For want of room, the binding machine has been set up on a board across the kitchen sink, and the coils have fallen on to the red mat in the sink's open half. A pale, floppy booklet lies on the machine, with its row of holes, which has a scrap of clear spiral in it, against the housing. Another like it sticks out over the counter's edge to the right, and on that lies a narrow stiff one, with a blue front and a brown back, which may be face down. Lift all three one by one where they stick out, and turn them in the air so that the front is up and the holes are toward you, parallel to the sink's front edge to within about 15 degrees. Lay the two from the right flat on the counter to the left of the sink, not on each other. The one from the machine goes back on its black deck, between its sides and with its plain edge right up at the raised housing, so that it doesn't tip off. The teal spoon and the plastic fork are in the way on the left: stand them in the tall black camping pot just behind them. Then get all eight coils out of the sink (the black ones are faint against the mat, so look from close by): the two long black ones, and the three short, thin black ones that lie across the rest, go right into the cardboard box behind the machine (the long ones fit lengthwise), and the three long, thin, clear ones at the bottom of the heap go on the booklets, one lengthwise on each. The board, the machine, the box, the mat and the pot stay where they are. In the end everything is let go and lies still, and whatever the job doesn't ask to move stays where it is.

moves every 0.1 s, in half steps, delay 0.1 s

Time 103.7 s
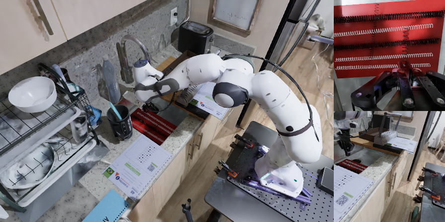C550 R467739451500600499424501565009e559625391

R497500503
R497500503
R497500503
R497500503
R497500503
R492486488500496500491
R485472473
R490434452500492500491
R501400436500488500491
R541372456506486497491
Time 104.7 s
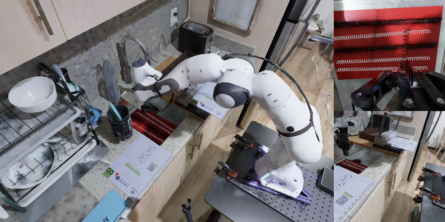C550 R464735448499600500423500563009e560622389

R579356482510484496491
R614364523512486495491
R637380550512486495491
R644406576509488497491
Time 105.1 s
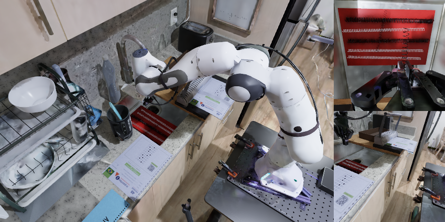C550 R471715447499600506419496559009e567609384

R640428589507490499491
R629450604506492503491
R617462615505494506491
R603478625501496507491
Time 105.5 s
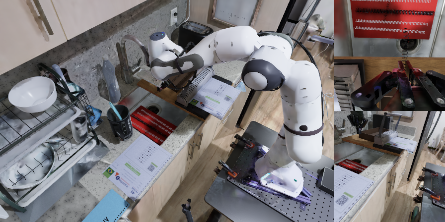C550 R491703463500600509418495557009e579598385

R593488632500498508491
R578500637495500510491
R566510641491502511491
R547520642490502510491
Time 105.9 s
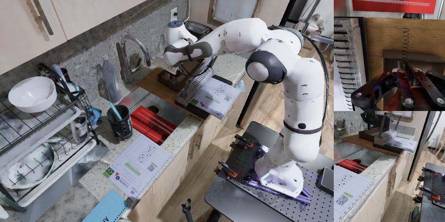C550 R508700483498600509419493558009e584597391

R534530640490502507491
R512558604491500503491
R492580570493498501491
R476592536494496503491
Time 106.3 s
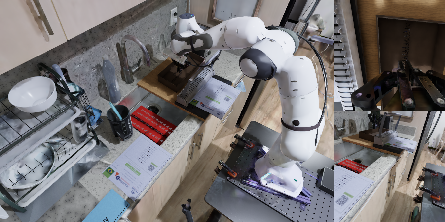C550 R518703501496600506421493561009e584603400

R470594517496496504491
R470576514497496506491
R474558516500496506491
R475534517500496506514
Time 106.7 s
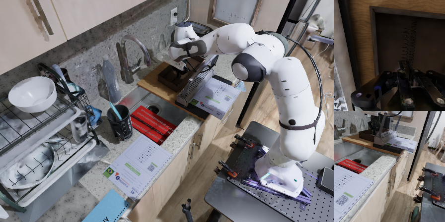C550 R518716502498600504421496561010e581609404

R477518516500496508512
R477510516500496508512
R478508515500498508500
R478508515500498508500
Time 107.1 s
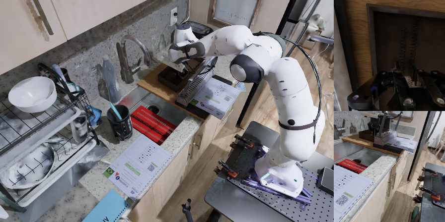C550 R518718502498600504420496560021e580610405

R480508513500498508500
R483508514500498506500
R490508510
R493506507
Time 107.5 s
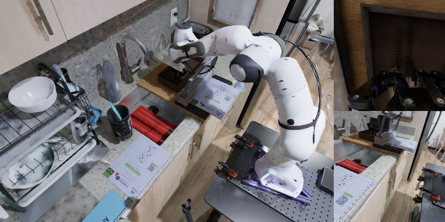C550 R516719504495600504420494560021e580611406

R496504501
hold
hold
hold
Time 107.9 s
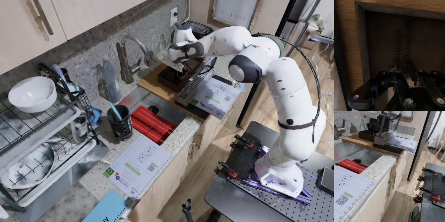C550 R515719504495600504420493560021e579612406

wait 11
R503474497
R504450496
R503412486500500500506
R507382475499500499506
R489398420496498498505
R472424370494498500500
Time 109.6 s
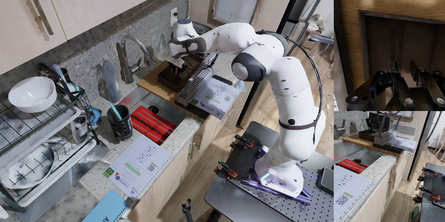C550 R513709504492600505420491559027e581608404

R452470331493502498500
R442500311492504497500
R433534319492510494500
R430558336495514494500
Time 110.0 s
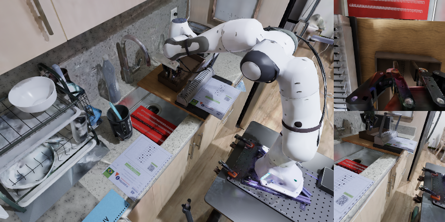C550 R502703481490600500419492558027e582600394

R430586357496518493500
R430604374496522493500
R429622391496524493500
R427638404497526494500
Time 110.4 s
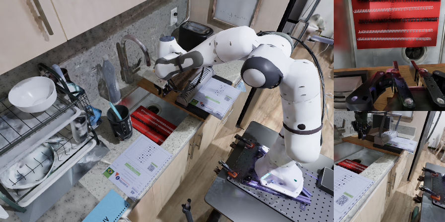C550 R490714456493600496423497563027e577600387

R430648412497526497500
R432652415496526498500
R443638430496524501500
R451622442496522501500
